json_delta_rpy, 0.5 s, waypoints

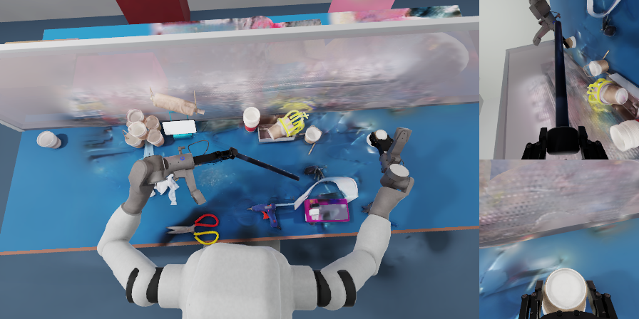R 550 -622 92, 85 -18 -50, -20 -98 0, 56. L 391 27 316, 27 -93 -25, 8 28 -96, 40. Camera 137 -17 1119, 28 2 -96, 1 -100 -2

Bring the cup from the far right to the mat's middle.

{"right": {"position": {"x": 0.1, "y": -0.7, "z": 23.2}, "rotation": {"roll": -0.1, "pitch": -0.2, "yaw": -0.2}, "grip": 0.22}, "left": {"position": {"x": -0.1, "y": -0.1, "z": 0.2}, "grip": 0.00}}
